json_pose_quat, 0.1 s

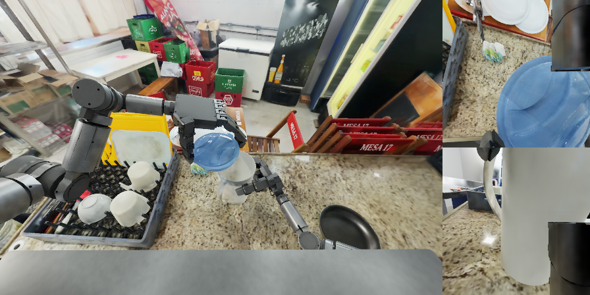R 362 -89 169, -17 93 -32, -72 11 69, 130, tips -99 2 163, -193 -155 134, -166 -174 138, -51 -80 42, -35 -101 42. L 392 54 358, -12 12 -99, 73 -66 -17, 134, tips -103 11 160, -189 171 120, -159 188 130, -47 84 40, -28 103 41. Base. Camera 35 1 744, 68 -1 -73, 0 -100 1
{"right": {"position": [0.362, -0.089, 0.169], "rotation": [0.166, -0.366, 0.725, 0.560], "gripper": 0.130, "thumb": [-0.099, 0.002, 0.163], "index": [-0.193, -0.155, 0.134], "middle": [-0.166, -0.174, 0.138], "ring": [-0.051, -0.080, 0.042], "little": [-0.035, -0.101, 0.042]}, "left": {"position": [0.392, 0.054, 0.358], "rotation": [0.078, -0.911, -0.403, 0.032], "gripper": 0.134, "thumb": [-0.103, 0.011, 0.160], "index": [-0.189, 0.171, 0.120], "middle": [-0.159, 0.188, 0.130], "ring": [-0.047, 0.084, 0.040], "little": [-0.028, 0.103, 0.041]}, "base": [0.000, 0.000, 0.000]}

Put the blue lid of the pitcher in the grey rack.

{"right": {"position": [0.369, -0.100, 0.169], "rotation": [0.167, -0.366, 0.725, 0.560], "gripper": 0.120, "index": [-0.193, -0.156, 0.135], "middle": [-0.166, -0.175, 0.138], "little": [-0.035, -0.101, 0.041]}, "left": {"gripper": 0.125, "middle": [-0.159, 0.188, 0.129]}, "base": [0.000, 0.000, -0.001]}
